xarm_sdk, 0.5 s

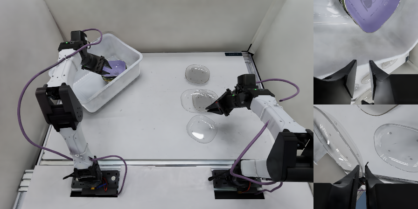R 283 -204 132, 38 47 -80, -60 -53 -60, 5. L 483 279 179, 44 -18 -88, 81 -35 47, 23. Camera -124 22 856, 51 2 -86, 0 -100 -2
right.set_servo_cartesian([283.0, -203.7, 131.9, -143.3, 4.8, -45.1])
right.set_gripper_position(48)
left.set_servo_cartesian([482.9, 279.0, 178.7, 151.7, -0.6, 67.0])
left.set_gripper_position(233)

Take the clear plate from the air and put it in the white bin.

right.set_servo_cartesian([340.9, -134.3, 161.3, -142.2, 3.6, -38.1])
right.set_gripper_position(0)
left.set_servo_cartesian([419.0, 210.9, 224.7, 143.8, 1.4, 44.6])
left.set_gripper_position(237)
